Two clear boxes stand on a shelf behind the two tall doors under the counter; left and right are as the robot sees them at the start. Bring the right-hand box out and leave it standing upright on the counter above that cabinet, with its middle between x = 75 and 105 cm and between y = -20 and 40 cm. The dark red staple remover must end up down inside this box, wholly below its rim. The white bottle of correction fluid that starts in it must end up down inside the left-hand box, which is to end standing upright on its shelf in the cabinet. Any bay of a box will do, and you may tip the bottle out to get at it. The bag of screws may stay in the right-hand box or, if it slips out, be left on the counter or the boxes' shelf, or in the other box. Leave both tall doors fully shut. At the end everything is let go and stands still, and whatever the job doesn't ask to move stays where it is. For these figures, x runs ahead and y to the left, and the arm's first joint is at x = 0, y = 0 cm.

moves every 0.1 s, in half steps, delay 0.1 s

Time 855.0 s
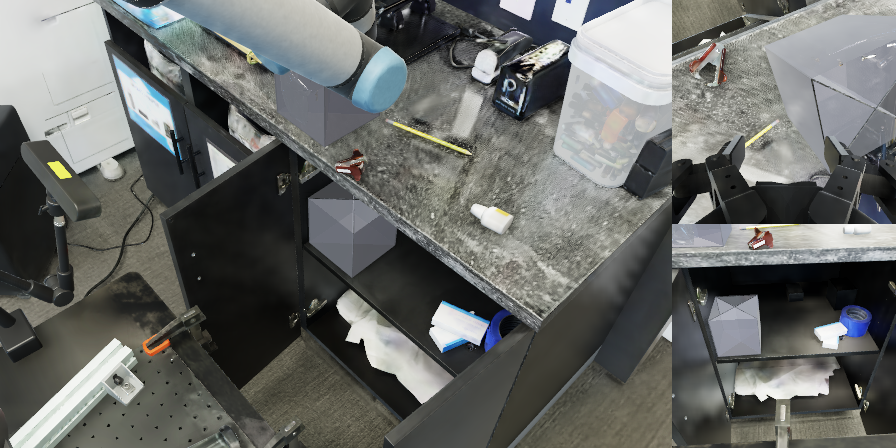C547 R511656481511589543463463585070

R503496497
hold
hold
hold
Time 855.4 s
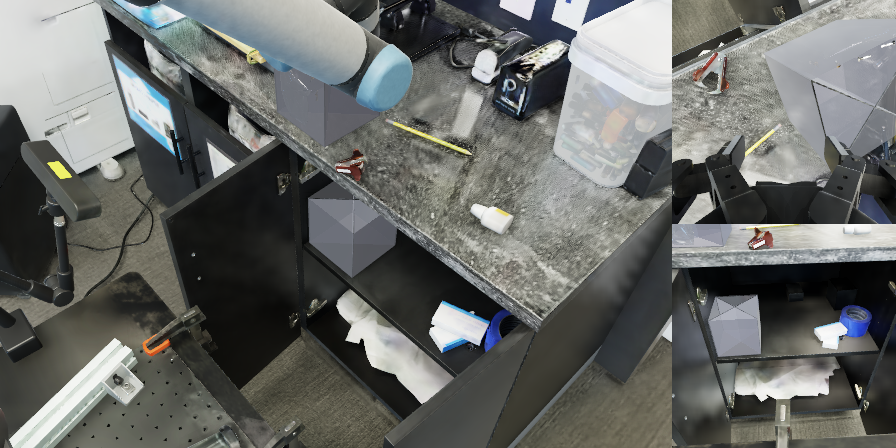C547 R511655480509590543466462586070

R503504501499502503500
R506514498496502508500
R511528494494504514500
R514544491490506522500
R517558488486508530500
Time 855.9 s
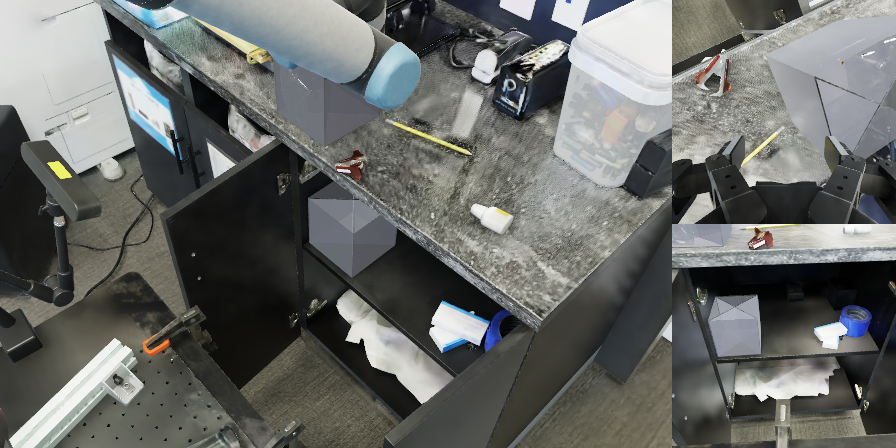C547 R512657479505591541469462587070

R517566482483510537500
R515570476482512542500
R512570473479514545500
R509568468479516547500
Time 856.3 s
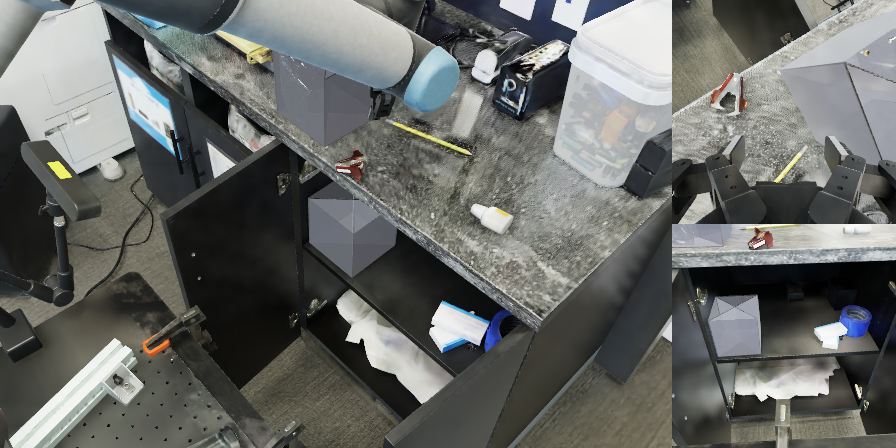C547 R515668476486594532484466593070

R507562464478516549500
R502556461478518549500
R500548462478518549500
R496540461479518547500
